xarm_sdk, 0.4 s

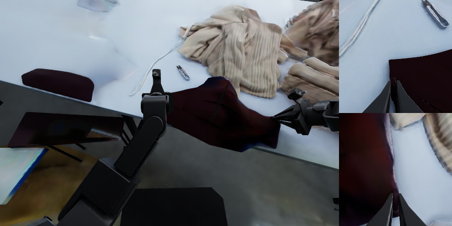R 475 -367 33, 39 44 -81, 75 -66 1, 9. L 562 57 35, 67 -1 -75, 0 -100 2, 9. Base. Camera 220 27 507, 51 -1 -86, -2 -100 0
right.set_servo_cartesian([475.3, -367.3, 32.7, 179.5, -35.8, 49.3])
right.set_gripper_position(76)
left.set_servo_cartesian([561.8, 57.1, 35.2, 178.5, -41.7, 1.0])
left.set_gripper_position(76)
base.move(0.0, 0.0, 0.0)

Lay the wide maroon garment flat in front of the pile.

right.set_servo_cartesian([471.0, -366.0, 24.9, 180.1, -35.2, 48.9])
right.set_gripper_position(0)
left.set_servo_cartesian([559.8, 63.0, 27.8, 179.8, -41.0, 0.1])
left.set_gripper_position(0)
base.move(0.1, 0.0, 0.0)
